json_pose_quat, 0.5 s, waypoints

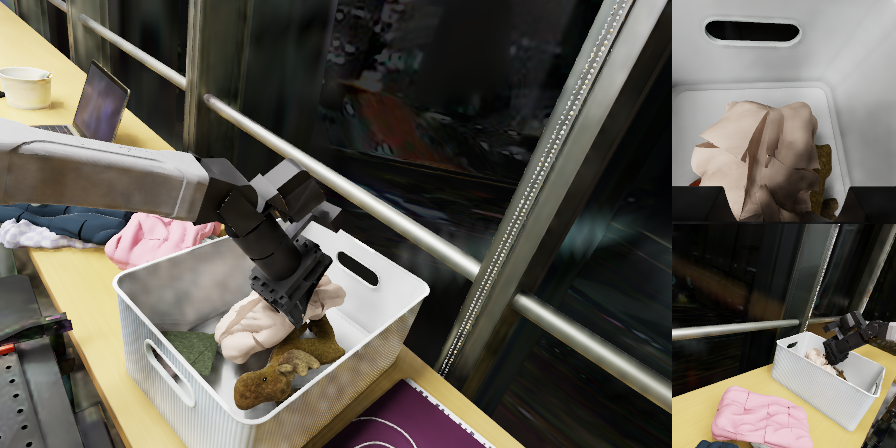R 619 -28 107, 63 -3 -78, 13 -98 15, 26. Camera 310 -412 551, 59 64 -48, 79 -57 21
{"arm": {"position": [0.619, -0.028, 0.107], "rotation": [0.048, 0.939, 0.087, 0.330], "gripper": 0.026}}

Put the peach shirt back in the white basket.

{"arm": {"gripper": 0.059}}
